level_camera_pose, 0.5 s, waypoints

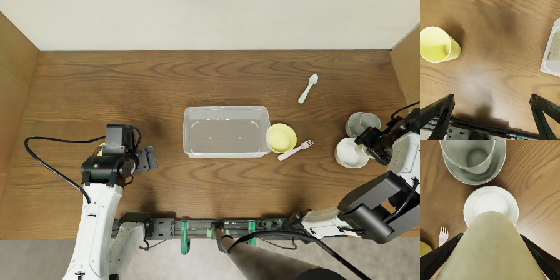R 534 774 228, 15 97 18, 70 3 -71, 65. L -229 730 175, -8 95 31, 97 0 24, 92. Camera 911, 0 95 32, 100 0 0
R633693307515597518570503429065 L443682294492595531597500524092

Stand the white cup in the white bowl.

R635714309501600500522500402060 L443682294492594532597501524093
